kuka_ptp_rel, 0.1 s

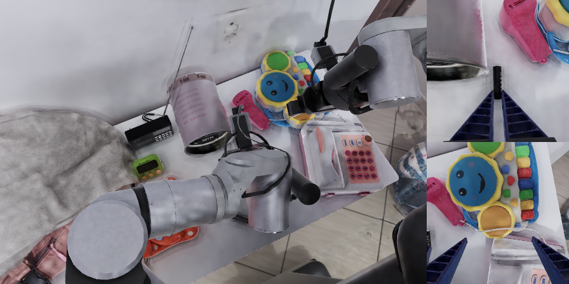R joints -96 -66 67 -114 -87 87 -5, 398 -158 97, 31 -4 -95, -21 -98 -3, 103. L joints 74 168 86 -127 56 67 -14, 391 26 31, 55 -17 -82, -20 -98 7, 13. Camera 186 199 746, 33 -15 -93, -42 -91 0

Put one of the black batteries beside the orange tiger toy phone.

R: GRIP(103.4)
L: PTP_REL {A1 -1.38, A2 -1.44, A3 1.10, A4 -2.98, A5 1.85, A6 1.38, A7 -1.03}
L: GRIP(0.0)
